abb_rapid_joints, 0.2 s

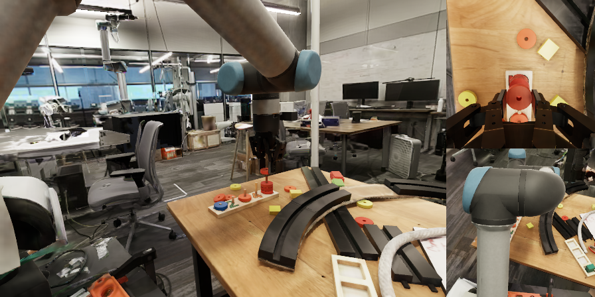R joints -172 -57 84 -117 -90 13, 653 230 96, 0 0 -100, -8 -100 0, 33. Camera 162 -228 302, 58 79 -22, 80 -60 -5
MoveAbsJ [-171.7,-57.3,84.3,-117.2,-89.9,13.1], vmax, fine, tool0;
g_MoveTo 33.3;

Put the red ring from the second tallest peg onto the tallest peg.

MoveAbsJ [-171.8,-57.1,84.5,-117.3,-89.9,13.1], vmax, fine, tool0;
g_MoveTo 16.9;
